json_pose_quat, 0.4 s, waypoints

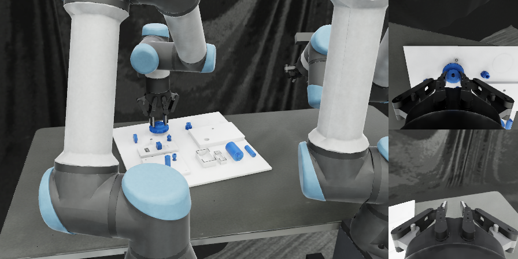R 520 -266 190, 75 -18 -64, -22 -97 1, 34. L 593 171 51, 0 1 -100, 14 -99 -1, 31. Camera -603 313 661, 86 -19 -47, -21 -98 0
{"right": {"position": [0.520, -0.266, 0.190], "rotation": [0.053, 0.899, -0.100, 0.424], "gripper": 0.034}, "left": {"position": [0.593, 0.171, 0.051], "rotation": [0.003, -0.997, -0.072, 0.002], "gripper": 0.031}}

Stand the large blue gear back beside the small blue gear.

{"left": {"position": [0.593, 0.171, 0.073], "rotation": [0.001, -0.997, -0.071, 0.000], "gripper": 0.000}}
